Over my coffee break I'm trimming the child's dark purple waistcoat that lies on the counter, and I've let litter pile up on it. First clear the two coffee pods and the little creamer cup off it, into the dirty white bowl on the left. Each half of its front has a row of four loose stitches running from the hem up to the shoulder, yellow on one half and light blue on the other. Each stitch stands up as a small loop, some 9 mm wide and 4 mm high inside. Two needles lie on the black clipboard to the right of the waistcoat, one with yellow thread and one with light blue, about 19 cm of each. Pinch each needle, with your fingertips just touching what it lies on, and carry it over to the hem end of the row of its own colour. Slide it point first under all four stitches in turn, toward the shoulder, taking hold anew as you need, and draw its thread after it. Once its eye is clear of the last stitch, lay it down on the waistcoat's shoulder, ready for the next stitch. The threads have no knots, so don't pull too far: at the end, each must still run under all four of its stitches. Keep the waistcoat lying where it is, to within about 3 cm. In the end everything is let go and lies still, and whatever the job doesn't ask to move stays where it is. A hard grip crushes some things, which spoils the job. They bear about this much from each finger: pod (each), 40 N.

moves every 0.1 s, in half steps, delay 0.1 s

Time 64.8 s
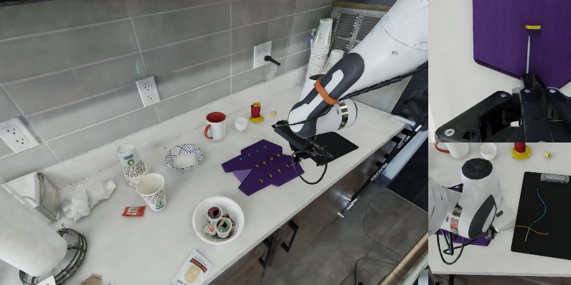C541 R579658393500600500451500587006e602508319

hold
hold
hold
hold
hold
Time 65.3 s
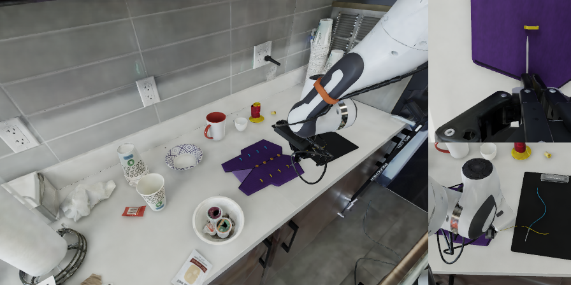C541 R579658394499600500451500587006e603508319

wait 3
R502504499
R502506499
R502506499
R502506499
R502506499
R502506499
R502506499
R502506499
R502506499
R502506499
R502506499
R502506499
R502506499
R502506499
R502506499
R502500499
R502496499
R502496499
R502496499
R502496499
R502496499
R502496499
R502496499
R502496499
R502496499
R502496499
R502496499
R502496499
R502496499
R502496499
R502498499
R502500499
hold
hold
R502500499501500497494
R502500499501500497494
R503498498
R502496496
R502496496
R502496496
R504496495
R504496495
R504496495
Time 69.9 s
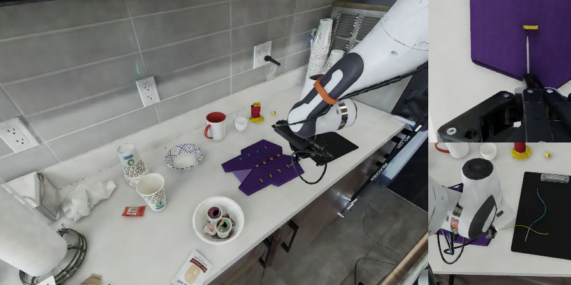C541 R579658394500600500450500587002e602508319

R504496495
R504498495
R504498495
R504498495
R504498495
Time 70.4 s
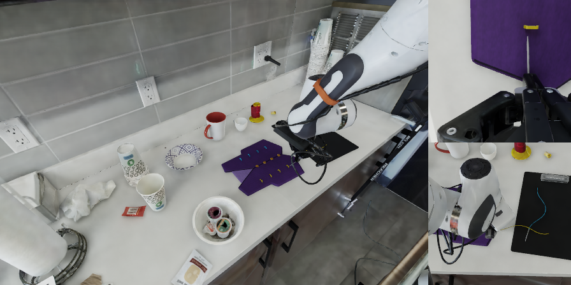C541 R579658394501600500450500587002e602508318

R505498497
R503498498
R502498496
R502498496
R502498496
R501498497
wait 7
R492498498
R486496496
R485496497
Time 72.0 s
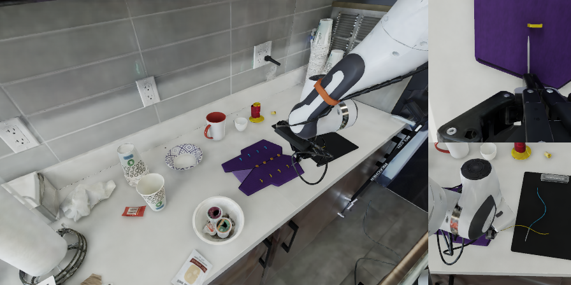C541 R580658393501600500451501587002e602508318

R479496496
R475496496
R475496496
R478498499
R482498501
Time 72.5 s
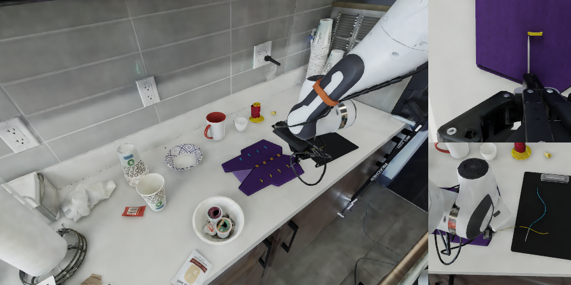C541 R578658392501600499450501587002e602508318

R485498502
R486498504
R486498504
R486498504
R488498503
R489498504
R491498505
